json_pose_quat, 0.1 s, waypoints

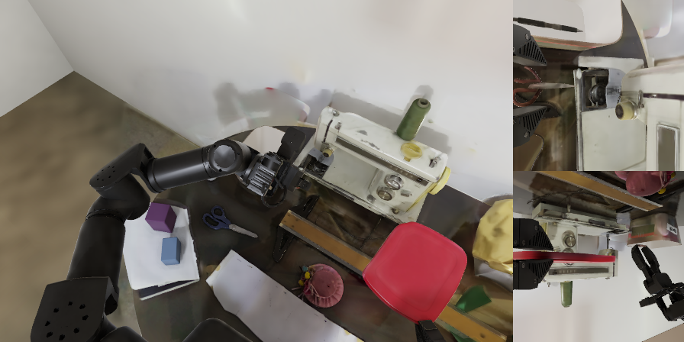R 344 -294 200, 81 59 -4, 3 2 100, 11. L 568 114 153, 53 -5 -85, -10 -100 0, 51. Camera 123 -20 899, 46 28 -84, 50 -86 -1
{"right": {"position": [0.344, -0.294, 0.200], "rotation": [0.315, 0.327, 0.642, 0.618], "gripper": 0.011}, "left": {"position": [0.568, 0.114, 0.153], "rotation": [0.015, 0.960, -0.046, 0.276], "gripper": 0.051}}

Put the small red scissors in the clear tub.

{"right": {"position": [0.344, -0.293, 0.200], "rotation": [0.313, 0.325, 0.643, 0.619], "gripper": 0.000}, "left": {"position": [0.555, 0.141, 0.157], "rotation": [0.014, 0.960, -0.060, 0.272], "gripper": 0.034}}
